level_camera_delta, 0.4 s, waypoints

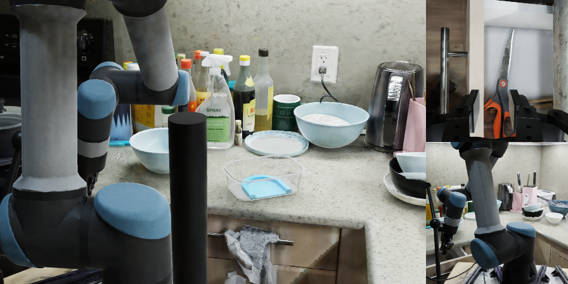R -295 600 1160, -22 94 25, 19 -21 96, 27. Camera 631, 0 37 93, 100 0 0

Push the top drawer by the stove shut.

R456527443491498511473
